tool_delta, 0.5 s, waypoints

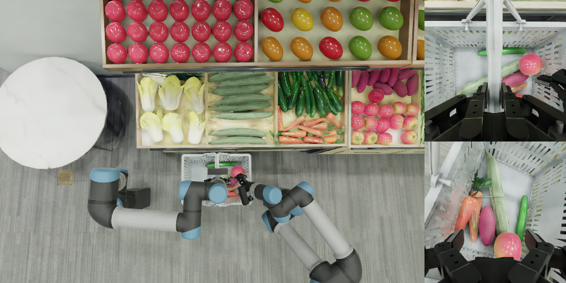R 136 1357 -51, -46 88 11, -29 -26 92, 85. L 22 1256 -17, 0 98 18, 100 0 1, 17. Camera 1651, 0 99 14, 100 0 0

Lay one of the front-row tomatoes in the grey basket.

R502497496500502496501 L500500500500500500483
